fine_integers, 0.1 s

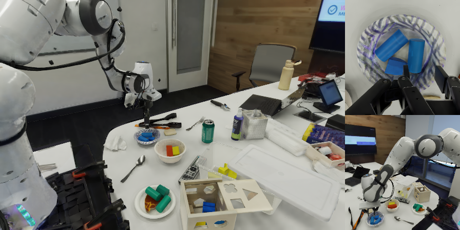R 529 411 85, 0 0 -100, 40 92 0, 41. Camera 137 -514 651, 46 76 -45, 86 -51 0
52852,41136,8482,6423,30750,49,4102

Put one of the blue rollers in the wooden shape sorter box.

52763,41230,8277,6428,30772,81,4000
